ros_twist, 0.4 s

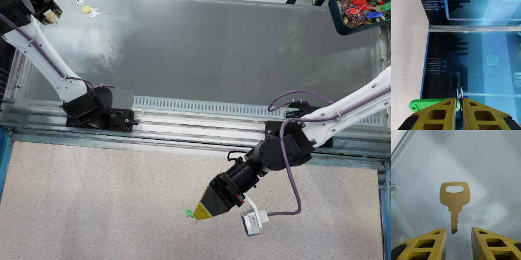R -322 -505 21, -2 4 -100, -70 71 4, 19. L 227 15 233, 70 -72 -3, 2 -2 100, 5. Camera 168 4 752, -20 -2 -98, -8 100 0

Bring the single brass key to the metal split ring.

right_twist: {linear: {x: -0.001, y: 0.000, z: 0.000}, angular: {x: 0.00, y: 0.00, z: 0.00}}
right_gripper: {position: 0.020}
left_twist: {linear: {x: 0.000, y: 0.000, z: 0.000}, angular: {x: 0.00, y: 0.00, z: 0.00}}
left_gripper: {position: 0.000}
